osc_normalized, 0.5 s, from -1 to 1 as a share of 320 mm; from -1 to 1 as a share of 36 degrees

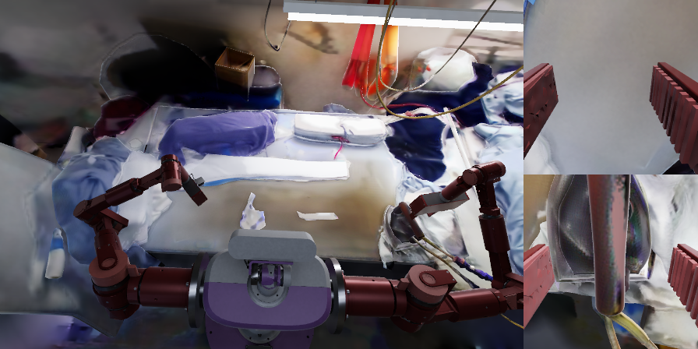R 333 -593 162, -1 0 -100, 22 -98 0, 62. L 388 281 129, 9 -11 -99, -75 -67 1, 49. Camera -99 28 1179, 49 0 -87, 4 -100 3

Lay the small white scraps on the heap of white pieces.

[0.001, 0.001, 0.002, -0.004, -0.002, -0.007, -0.35, 0.016, -0.044, -0.012, -0.009, 0.017, 0.069, -0.08]
